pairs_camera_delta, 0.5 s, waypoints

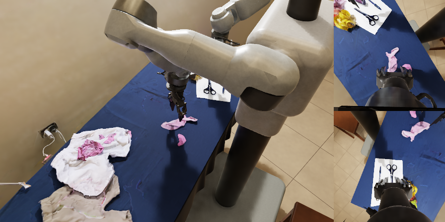R 230 -181 1292, 2 66 75, -100 -6 7, 32. L 43 17 1137, 0 66 75, 45 67 -59, 72. Camera 935, 0 -66 -75

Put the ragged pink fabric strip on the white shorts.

R: position x=-2 y=-1 z=-2 rotation rx=+0.0 ry=-0.4 rz=+0.2 grip=+1 | L: position x=+4 y=+39 z=+44 rotation rx=+0.0 ry=+0.6 rz=+0.8
